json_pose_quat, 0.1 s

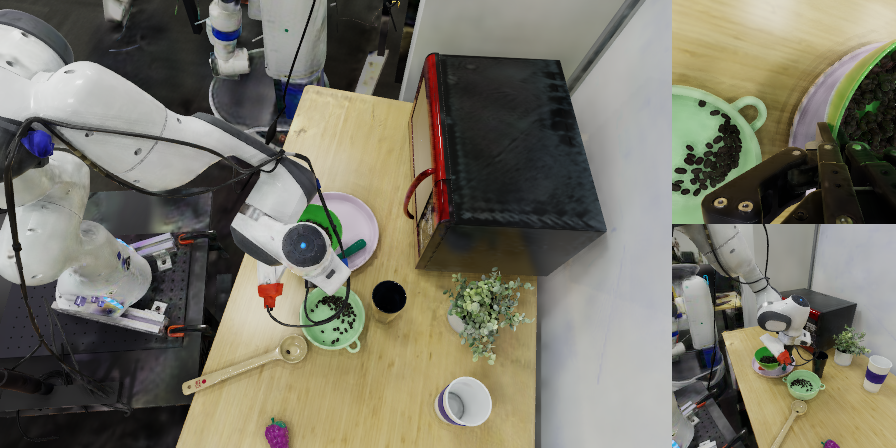R 463 -14 114, -1 31 -95, 1 95 31, 4. Camera 491 -404 1056, 4 46 -89, 100 -7 1
{"arm": {"position": [0.463, -0.014, 0.114], "rotation": [0.005, -0.005, -0.988, -0.156], "gripper": 0.004}}

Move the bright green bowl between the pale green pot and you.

{"arm": {"position": [0.420, -0.045, 0.120], "rotation": [0.002, 0.000, -0.988, -0.154], "gripper": 0.000}}
